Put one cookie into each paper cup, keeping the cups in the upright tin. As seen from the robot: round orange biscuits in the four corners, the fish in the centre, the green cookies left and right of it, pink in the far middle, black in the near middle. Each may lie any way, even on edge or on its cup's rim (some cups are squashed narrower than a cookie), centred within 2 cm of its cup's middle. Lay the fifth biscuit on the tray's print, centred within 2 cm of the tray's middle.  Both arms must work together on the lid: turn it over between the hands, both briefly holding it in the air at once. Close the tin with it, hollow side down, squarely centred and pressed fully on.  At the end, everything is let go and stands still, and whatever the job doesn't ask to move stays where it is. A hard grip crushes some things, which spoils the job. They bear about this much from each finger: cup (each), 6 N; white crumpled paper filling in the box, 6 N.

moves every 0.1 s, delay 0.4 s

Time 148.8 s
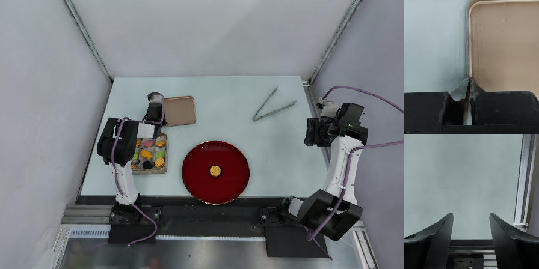C559 R601696356501582557600499499050 L439738416491556582599501510002

L510445498514512507499
L512449496515514508499
L514448499518516509499
L518443498522518510499
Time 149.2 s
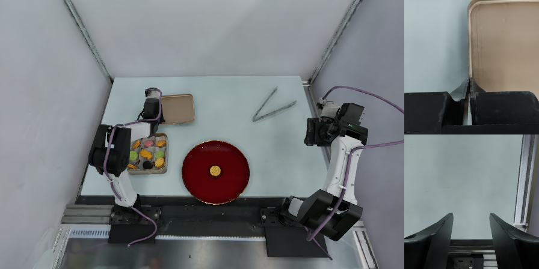C559 R601696356501582557600499499050 L439726413492552585600504507002

L521436499526520511499
L523433501528521511499
L524434501529521511499
R486495503503495502500 L524439500527520510499
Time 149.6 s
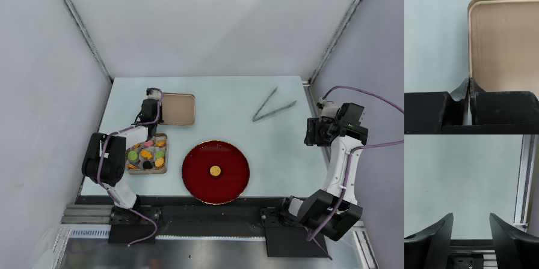C559 R601696356501582557600499499050 L440720409497547588599514495002

R472489507506490504500 L524442499526520510499
R467487508507488505500 L522446500524517508499
R460482509510484507500 L523446498525518508499
R459481510511483509500 L525445496526519508499
